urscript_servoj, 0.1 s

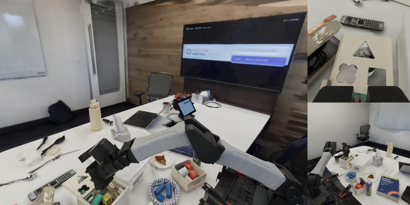R joints 33 158 130 -18 8 12, 548 343 132, 65 26 -71, 33 -94 -4, 0. Camera 92 542 669, 62 -71 -34, -75 -66 3
servoj([0.5833, 2.7542, 2.2610, -0.3093, 0.1425, 0.2068])
rq_move(255)

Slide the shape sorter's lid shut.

servoj([0.5842, 2.7453, 2.2434, -0.2716, 0.1593, 0.2032])
